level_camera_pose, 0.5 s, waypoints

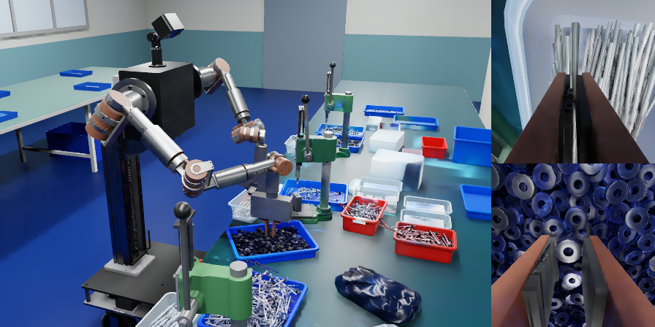R 90 823 1523, -2 100 1, 94 2 -33, 14. L 34 805 1754, -11 99 5, -90 -12 41, 2. Camera 885, 0 34 94, 100 0 0
R523706631498600501594502467014 L509701689489599505410488541002

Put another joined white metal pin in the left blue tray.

R514683640465589530565546439000 L502690688498598480446516582000
